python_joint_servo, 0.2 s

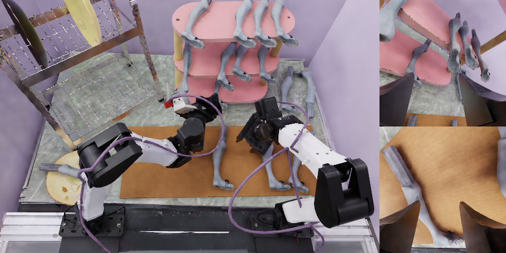R joints 14 78 47 -35 0 49, 268 -206 75, 39 10 -91, -50 -81 -31, 58. L joints -58 112 57 60 -51 -41, 373 -59 197, 99 -10 6, -12 -69 71, 67. Camera -184 19 944, 52 -2 -86, 0 -100 3
right.servo_j([0.250, 1.360, 0.820, -0.617, -0.007, 0.856])
right.gripper.move(0.058)
left.servo_j([-1.004, 1.950, 0.999, 1.054, -0.895, -0.710])
left.gripper.move(0.067)

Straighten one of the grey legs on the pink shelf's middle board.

right.servo_j([0.165, 1.408, 0.921, -0.783, -0.049, 0.558])
left.servo_j([-1.038, 2.070, 1.108, 1.157, -0.945, -0.609])
